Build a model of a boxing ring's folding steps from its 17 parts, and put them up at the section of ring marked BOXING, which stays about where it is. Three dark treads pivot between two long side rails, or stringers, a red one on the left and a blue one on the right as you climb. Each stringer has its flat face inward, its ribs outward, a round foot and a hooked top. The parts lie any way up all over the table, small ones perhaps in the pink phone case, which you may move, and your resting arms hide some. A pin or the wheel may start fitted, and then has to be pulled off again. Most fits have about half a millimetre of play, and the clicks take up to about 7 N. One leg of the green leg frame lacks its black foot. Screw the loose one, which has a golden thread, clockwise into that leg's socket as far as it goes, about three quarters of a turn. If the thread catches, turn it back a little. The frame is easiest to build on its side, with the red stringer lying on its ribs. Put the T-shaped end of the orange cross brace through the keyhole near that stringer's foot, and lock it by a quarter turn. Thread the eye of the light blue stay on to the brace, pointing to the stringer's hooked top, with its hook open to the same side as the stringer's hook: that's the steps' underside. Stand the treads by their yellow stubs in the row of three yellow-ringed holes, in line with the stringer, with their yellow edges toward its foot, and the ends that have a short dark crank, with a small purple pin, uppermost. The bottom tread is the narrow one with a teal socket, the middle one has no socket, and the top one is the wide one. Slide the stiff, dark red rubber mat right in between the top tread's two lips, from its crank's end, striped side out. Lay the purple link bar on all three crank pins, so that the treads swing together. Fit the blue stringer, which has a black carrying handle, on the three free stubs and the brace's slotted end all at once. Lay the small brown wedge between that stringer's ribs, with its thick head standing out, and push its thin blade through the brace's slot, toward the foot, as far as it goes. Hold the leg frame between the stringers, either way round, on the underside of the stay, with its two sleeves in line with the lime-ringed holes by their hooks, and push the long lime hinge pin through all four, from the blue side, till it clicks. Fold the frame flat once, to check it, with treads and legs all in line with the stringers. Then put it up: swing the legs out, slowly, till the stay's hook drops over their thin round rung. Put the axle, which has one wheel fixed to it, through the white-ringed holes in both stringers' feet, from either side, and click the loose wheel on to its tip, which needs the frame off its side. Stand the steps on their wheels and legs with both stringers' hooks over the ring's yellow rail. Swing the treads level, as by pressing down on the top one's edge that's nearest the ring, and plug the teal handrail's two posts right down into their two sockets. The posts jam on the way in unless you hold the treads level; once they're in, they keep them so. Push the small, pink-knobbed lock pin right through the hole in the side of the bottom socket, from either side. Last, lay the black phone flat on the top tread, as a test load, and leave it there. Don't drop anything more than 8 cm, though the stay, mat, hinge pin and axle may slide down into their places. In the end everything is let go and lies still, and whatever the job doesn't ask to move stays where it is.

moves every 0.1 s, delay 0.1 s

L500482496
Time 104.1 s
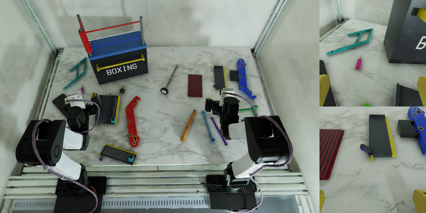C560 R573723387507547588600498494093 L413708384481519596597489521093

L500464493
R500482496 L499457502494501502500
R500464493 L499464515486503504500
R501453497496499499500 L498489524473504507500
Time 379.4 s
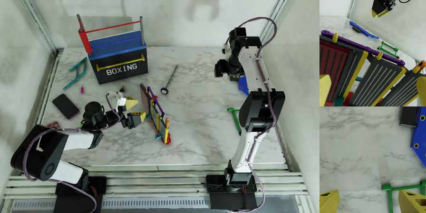C560 R577696400503597524600496501062 L482692359591505540539460417091

R563539526503506502500
R563537528504506502500
R557532530506505501500
R552527532507505501500
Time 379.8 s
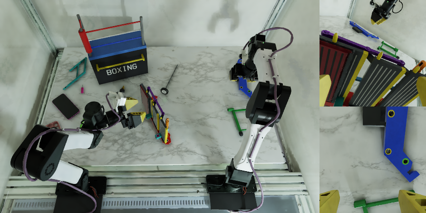C560 R599710405503598519600498491062 L482692359591505540539460417091

R531514525508502500500
R514503519507500500500
R503497513506499500500
R500495512506499500500
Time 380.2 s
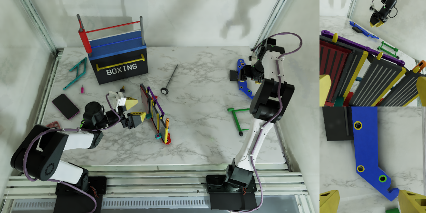C560 R610716409504598520599499486062 L482692359591505540539460417091

R500497511505499500500
R500498510505499500500
R500498509504499500500
R500498506503500500500
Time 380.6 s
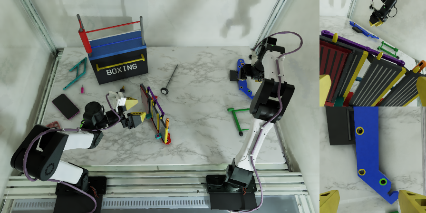C560 R610715411503597523599500487062 L482692359591505540539460417091

R500499503
hold
hold
hold
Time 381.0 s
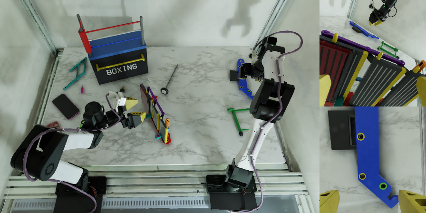C560 R610715412503597525599500487062 L482692359591505540539460417091

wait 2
R499515503
R499528507500499500500
R498532507
R497539505
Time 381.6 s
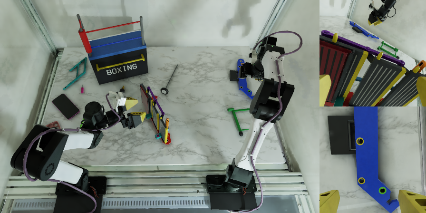C560 R611715413504596527599499487062 L482692359591505540539460417091

R497537505
R498527504
R498525503
R498524502
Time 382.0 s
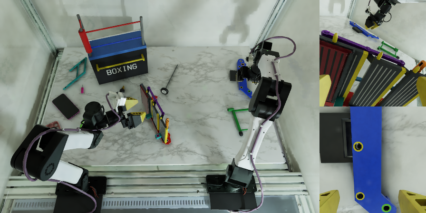C560 R611725416504596527599499488062 L482692359591505540539460417091

R498523500
R497524499497500501500
R497523498497500501500
R497522498497500501500
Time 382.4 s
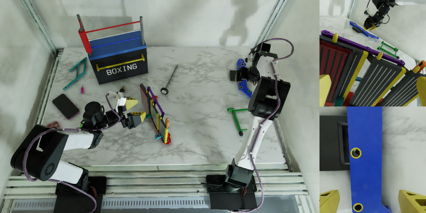C560 R611728417504596528599499488062 L482692359591505540539460417091

R497521497497500501500
R497522497497500501500
R497522497497500501500
R496520496496500501500
